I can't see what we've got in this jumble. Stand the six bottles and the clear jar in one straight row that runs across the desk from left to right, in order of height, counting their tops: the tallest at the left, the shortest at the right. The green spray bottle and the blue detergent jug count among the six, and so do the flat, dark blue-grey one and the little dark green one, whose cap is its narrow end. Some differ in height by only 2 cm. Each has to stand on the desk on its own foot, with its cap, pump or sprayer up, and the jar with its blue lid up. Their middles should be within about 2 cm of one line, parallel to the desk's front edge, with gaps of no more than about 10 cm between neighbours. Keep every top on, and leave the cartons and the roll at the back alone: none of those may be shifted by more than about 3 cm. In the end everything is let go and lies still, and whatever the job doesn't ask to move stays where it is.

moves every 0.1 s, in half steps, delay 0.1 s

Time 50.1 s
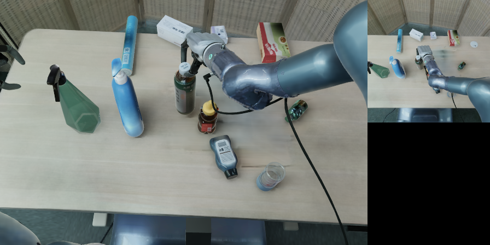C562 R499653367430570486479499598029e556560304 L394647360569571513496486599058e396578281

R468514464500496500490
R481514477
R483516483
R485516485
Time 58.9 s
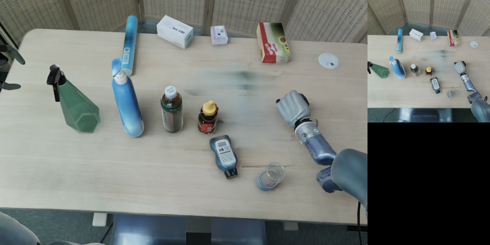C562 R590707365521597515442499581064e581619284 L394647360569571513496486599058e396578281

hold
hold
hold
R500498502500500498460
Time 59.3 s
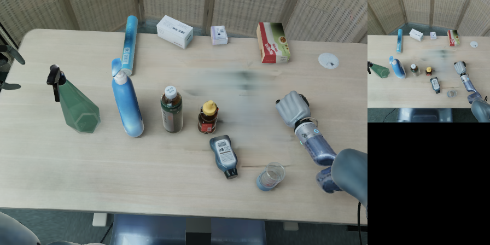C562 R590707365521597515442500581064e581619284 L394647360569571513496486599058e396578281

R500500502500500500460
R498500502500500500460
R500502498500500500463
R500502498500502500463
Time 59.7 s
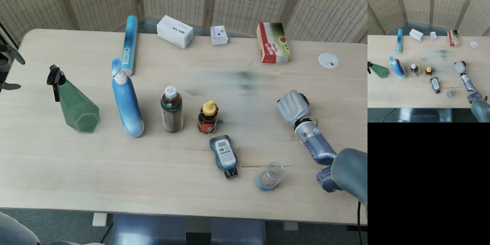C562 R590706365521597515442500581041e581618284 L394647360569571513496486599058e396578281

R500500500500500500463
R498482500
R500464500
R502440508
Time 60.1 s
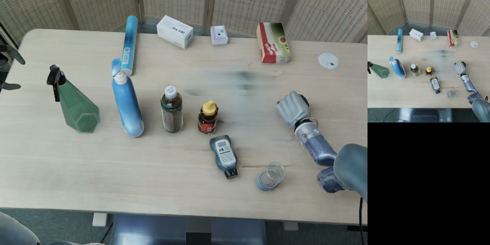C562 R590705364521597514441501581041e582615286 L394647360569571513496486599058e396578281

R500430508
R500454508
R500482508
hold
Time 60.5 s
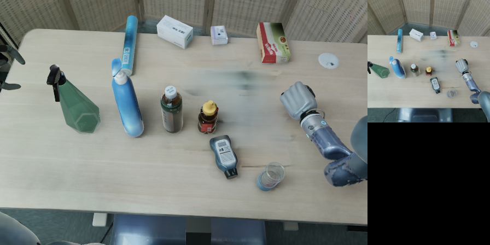C562 R590695365521597515442500581041e585604293 L394647360569571513496486599058e396578281

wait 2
R500492502500504506490
R500484500499508510490
R500482500497514518490
R500486500497518526490
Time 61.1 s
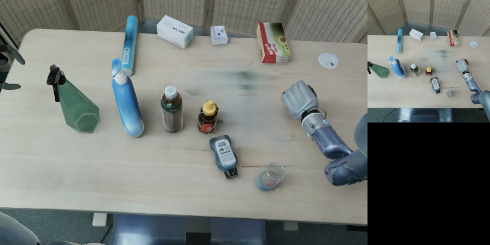C562 R590694364516598513445498584041e586602293 L394647360569571513496486599058e396578281

R502492498497522528490
R502494494495524528490
R501498488494524528490
R501498488494524528490
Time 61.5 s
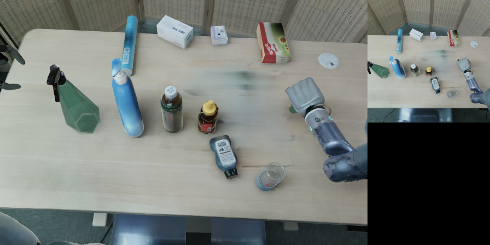C562 R590692364497600509460490591041e588598294 L394647360569571513496486599058e396578281

R501500486496524530490
R505500484495526528490
R509504481495526528490
R507504484496526530490
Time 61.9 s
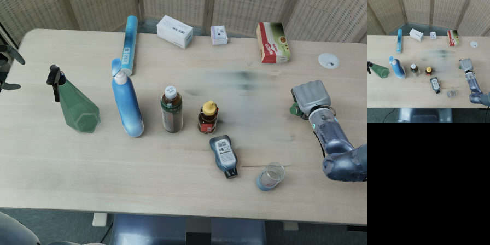C562 R589692361477597508479487597041e591596293 L394647360569571513496486599058e396578281

R511506479496524530490
R511504481498524530490
R515506481498522530490
R513506483498522530490
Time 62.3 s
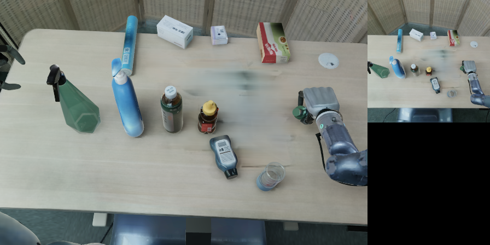C562 R591693357457589511500487599041e595595291 L394647360569571513496486599058e396578281

R515504483500522530490
R511504485500522532490
R511504487498520532490
R507502490500520532490
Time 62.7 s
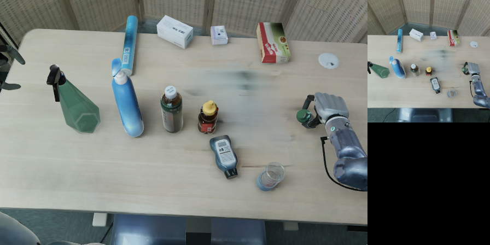C562 R592694354439577519518490598041e600595287 L394647360569571513496486599058e396578281

R510500491500520530490
R506500492498518532490
R506498496500518532490
R506498496500518532490
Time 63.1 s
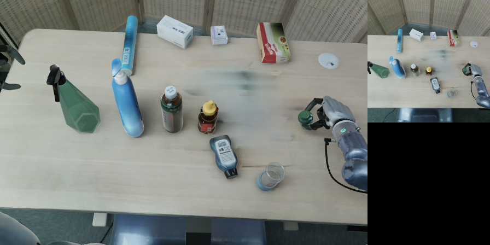C562 R593694353425560528534497594041e603595283 L394647360569571513496486599058e396578281

R504500496498518532490
R504500496498518532490
R502502496500516532490
R504506496500516532490
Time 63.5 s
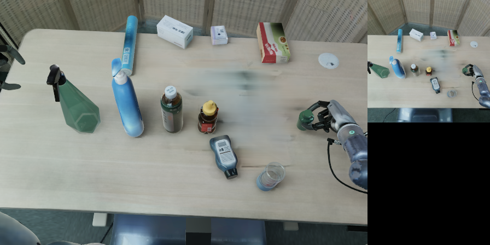C562 R593693352417540539545508589041e606596279 L394647360569571513496486599058e396578281

R502514496497512524490
R500518496497506514490
R498516498499504510490
R500512498500504506490
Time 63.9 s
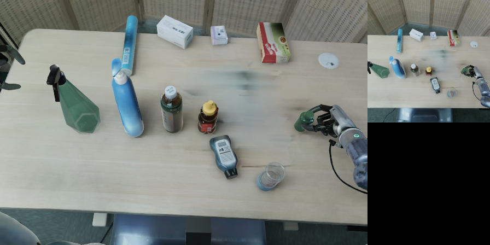C562 R593695352415527545550516585041e607599276 L394647360569571513496486599058e396578281

R500512496
R500512498
R500512500
R500510498
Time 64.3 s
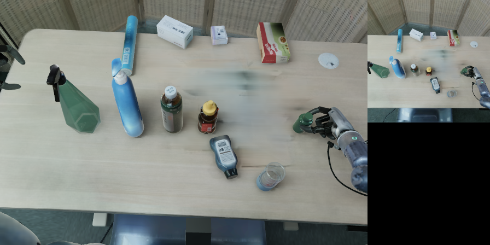C562 R593698352415525546551517584041e606602275 L394647360569571513496486599059e396578281

R500506498
R502502498
hold
hold
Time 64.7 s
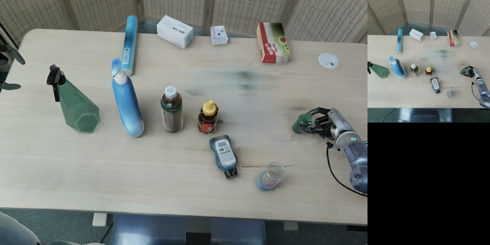C562 R593699352415525546551517584041e606603275 L394647360569571513496486599059e396578281

R502502498500500500540
R500502500500500500540
R500502500498500500536
R500502498498500500515
R500500500500500500507
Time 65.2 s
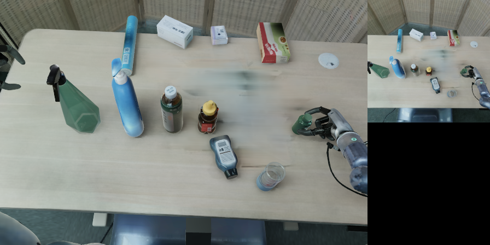C562 R593699352415525546551518584074e606603275 L394647360569571513496486599059e396578281

hold
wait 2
R516494491
R533488480
R548486459502496500500
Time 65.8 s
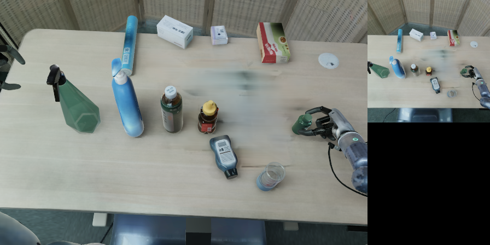C562 R595698351415525546551517584076e607602274 L394647360569571513496486599059e396578281

R545484446502490502500
R535490452500490498500
R513488449504484500500
R491486438508478506500
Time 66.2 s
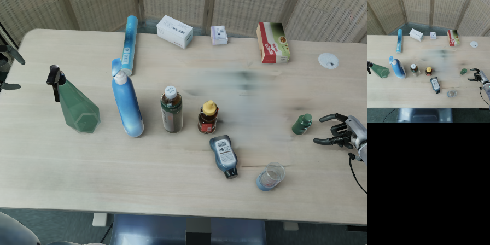C562 R602694342412522541545517588076e612599268 L394647360569571513496486599059e396578281

R493492438506478502500
R481490443508478506500
R469488442510474507500
R471496451506478506500
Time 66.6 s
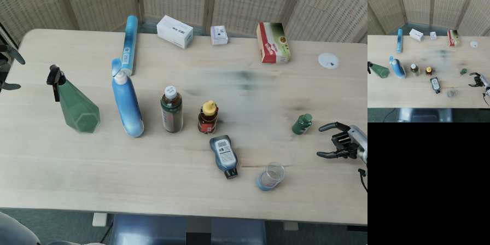C562 R598691331405516528530512595076e613601263 L394647360569571513496486599059e396578281

R468494456506480508500
R459492452511478509500
R459496452508480508500
R461496452508484508500
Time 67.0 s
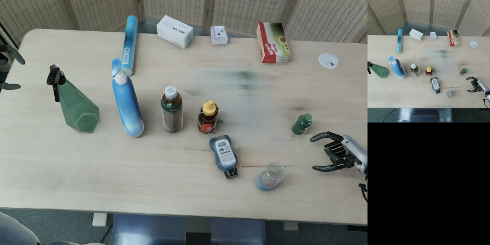C562 R591690322401509514514508599076e612606259 L394647360569571513496486599059e396578281

R463496454508486508500
R466500456504488508500
R474498467504490506500
R483498477504494504500
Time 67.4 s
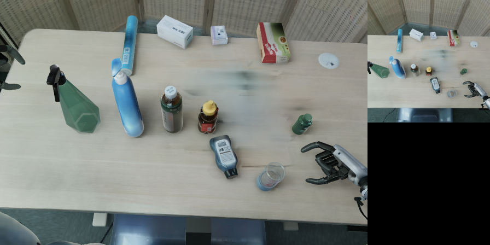C562 R584689313400503504504503600076e611610256 L394647360569571513496486599059e396578281

R483500483
R483500485500498502500
R485498489500496502500
R489500491
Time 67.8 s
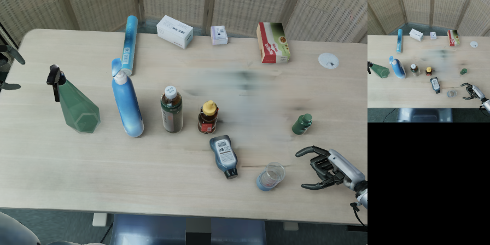C562 R580689310400501502502501600076e610612255 L394647360569571513496486599059e396578281

R489500491502498502500
R490500493
R489502491
R487500491500498500500
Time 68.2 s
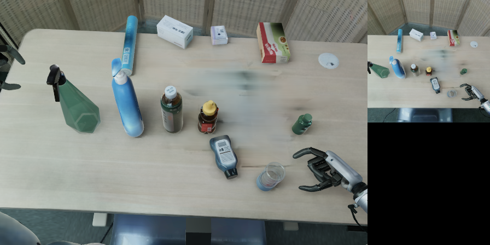C562 R578688309400500500500500600076e610612254 L394647360569571513496486599059e396578281

R496500494
hold
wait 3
R474500499
R454500500
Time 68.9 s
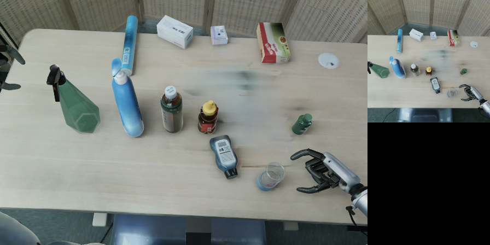C562 R576689308400501499499500600076e610612254 L394647360569571513496486599059e396578281

R462498502
R474498503
R472500503
R470498504
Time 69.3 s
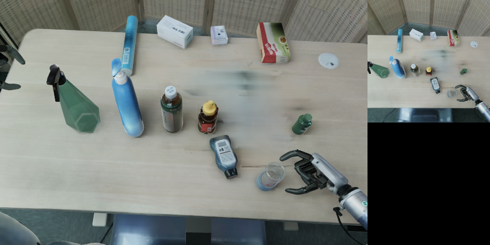C562 R568689307400501499499500600076e611610255 L394647360569571513496486599059e396578281

R478498505
R484498505
R488500503
R488500503
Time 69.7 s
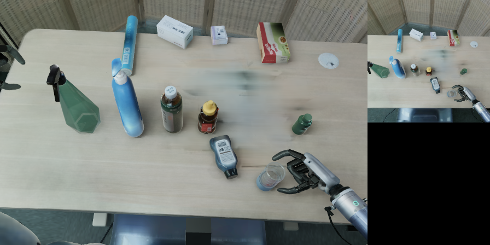C562 R563689308400500499499500600076e611610256 L394647360569571513496486599059e396578281

R486500503
R486500503
R486500503
R490500503
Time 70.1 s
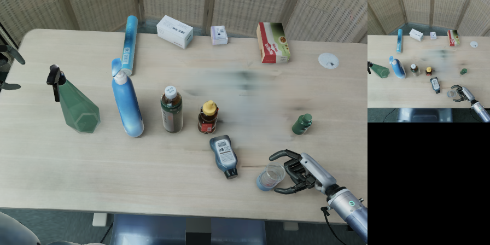C562 R561689308400501499499500600076e611610256 L394647360569571513496486599059e396578281

R496498502
hold
hold
hold
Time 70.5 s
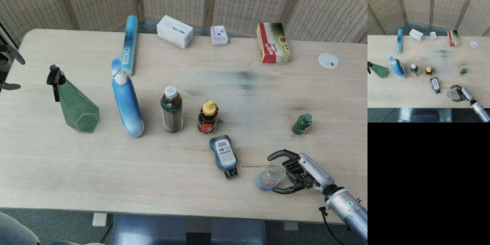C562 R560689308400500499499500600076e611610256 L394647360569571513496486599059e396578281

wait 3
R500500502500500500460
R500500500500500500460
R500500500500500500460
R500500500500500500460
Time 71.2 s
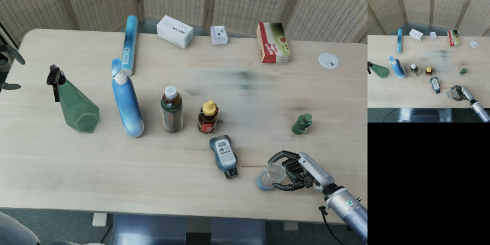C562 R560688308400500499499500600050e611610256 L394647360569571513496486599059e396578281

R500500500500500500460
R500500500500500500460
R500482500
R500464500
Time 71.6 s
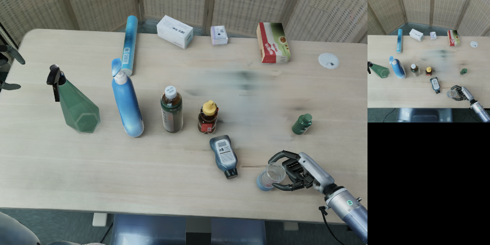C562 R560688308400500499499500600050e611609256 L394647360569571513496486599059e396578281

R500446502
R500438502
R500462504
R502490504
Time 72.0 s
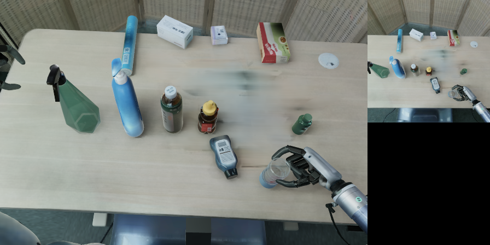C562 R560678308400500499499500600050e615600257 L394647360569571513496486599059e396578281

hold
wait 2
R498490500502498496490
R498480500503496490490
R500482502507496480490
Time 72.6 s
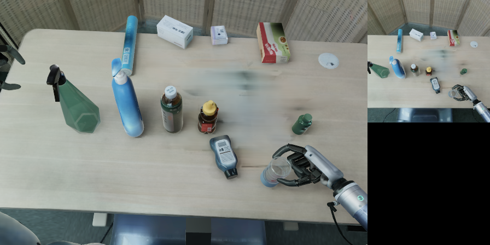C562 R560676308400503498498499600050e616598258 L394647360569571513496486599059e396578281

R500490502509494474490
R498496500508494472490
R498502502510492467490
R498510502512492469490
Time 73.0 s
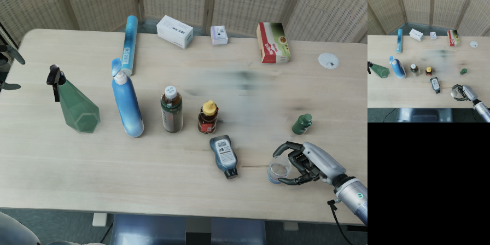C562 R560675308403525494492493599050e618592258 L394647360569571513496486599059e396578281

R498516502512494469490
R494520500512494469490
R492522500512494469490
R494522502512496469490
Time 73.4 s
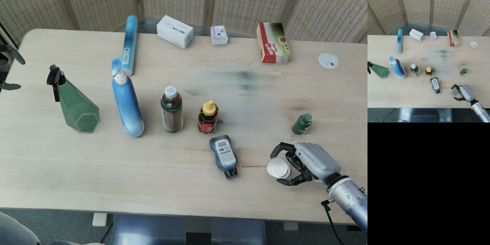C562 R560679308414550492483486597050e618593258 L394647360569571513496486599059e396578281

R494520500510496471490
R492518502510496469490
R492516504510496469490
R492514504510496469490
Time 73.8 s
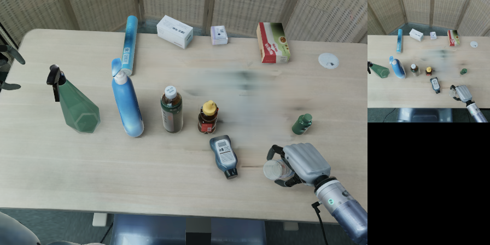C562 R559684309430571494474482595050e617597257 L394647360569571513496486599059e396578281

R494512504510496467490
R492512504506496470490
R492514504506496470490
R492518506506496468490
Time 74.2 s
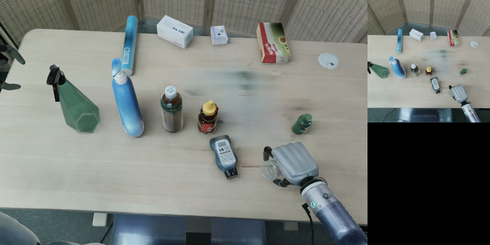C562 R559687310451587497465484592050e614603257 L394647360569571513496486599059e396578281

R492520504504496468490
R492524504504494468490
R492528504504494468490
R494534504502494468490
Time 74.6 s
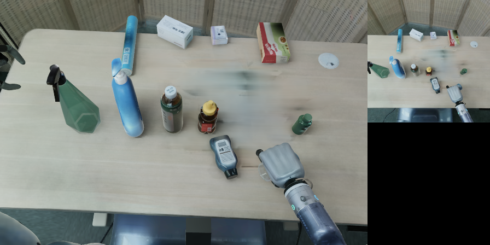C562 R558692311476597499457491590050e609611259 L394647360569571513496486599059e396578281

R494536504502494470490
R496522504501496480490
R496518502499498490490
R498520502502500492490
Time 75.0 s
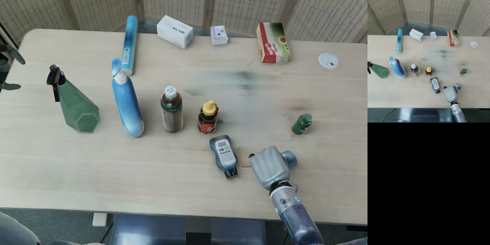C562 R557698312494600499453498588050e604617260 L394647360569571513496486599059e396578281

R498522500502498494490
R498518498500498496490
R498514498500498494490
R496512498
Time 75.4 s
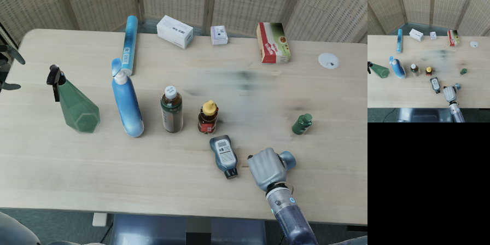C562 R558701312499600500452500588050e601620260 L394647360569571513496486599059e396578281

R498512500
R498514500
R496510498
R496504498
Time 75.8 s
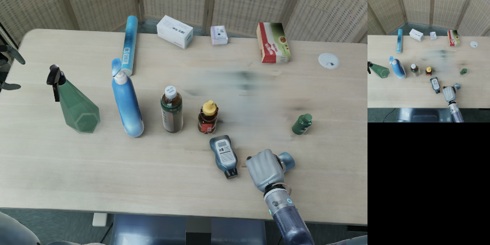C562 R558704312500600500452500588050e600621260 L394647360569571513496486599059e396578281

hold
hold
hold
R498502498500500500538
R500502498500500500538
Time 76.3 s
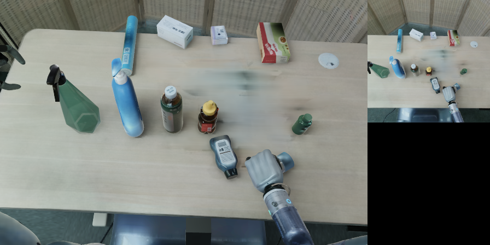C562 R557704312500600500451500587051e599622260 L394647360569571513496486599059e396578281

R502500500500500500526
R502500500500502500507
R502500500500502500505
hold
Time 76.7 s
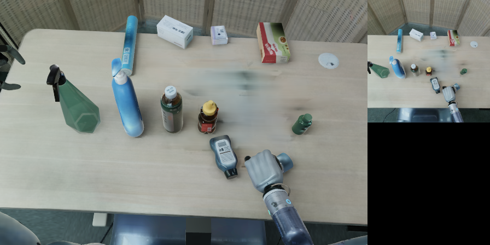C562 R557704312500600500452500588076e600621260 L394647360569571513496486599059e396578281

hold
R500480500
R502462500
R517456511497500512500
R529458518493498522500
R539470524493496524500
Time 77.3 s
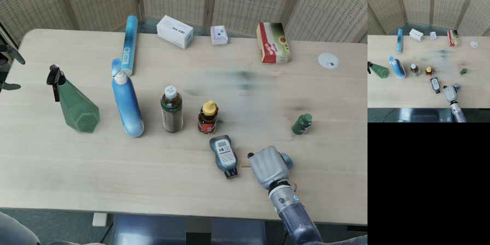C562 R559697313493600498452499588076e605615261 L394647360569571513496486599059e396578281

R539484524491494526500
R541486526489494525500
R542482530491494523500
R538476528489494521500
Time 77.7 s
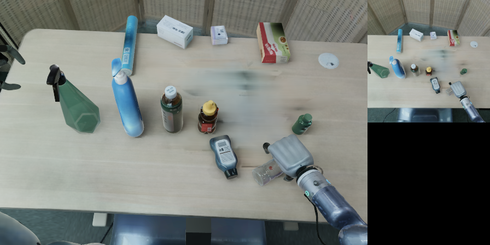C562 R566694317471595490452495588076e613599265 L394647360569571513496486599059e396578281

R537472524487496519500
R533478522487496519500
R533486520487496517500
R533492514485496515500
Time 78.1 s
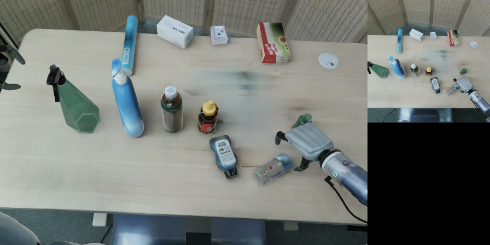C562 R573689322454587480452495588076e616588268 L394647360569571513496486599059e396578281

R529494512487496515500
R518498507492496508500
R514500507494496506500
R512500507491498511500
